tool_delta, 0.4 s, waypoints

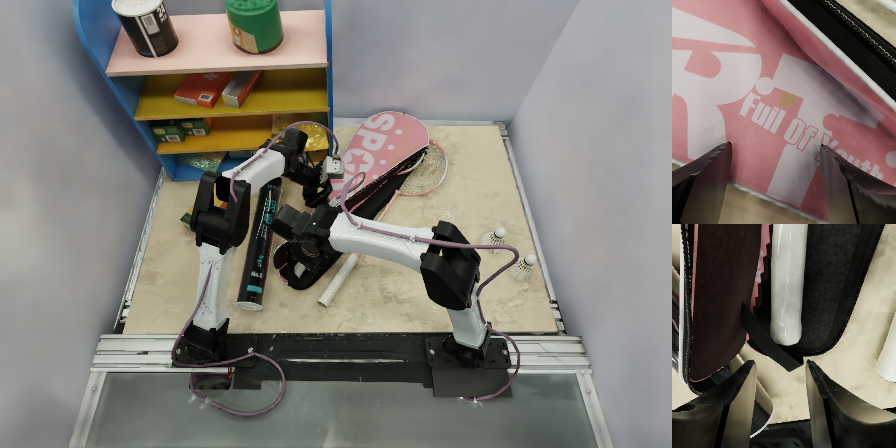R -83 857 377, -10 93 36, 81 28 -51, 33. L -20 906 595, 78 63 -3, -1 -3 -100, 60. Camera 954, 0 87 49, 100 0 0

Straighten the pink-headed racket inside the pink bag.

R497513506494499498501 L496503510499497500501
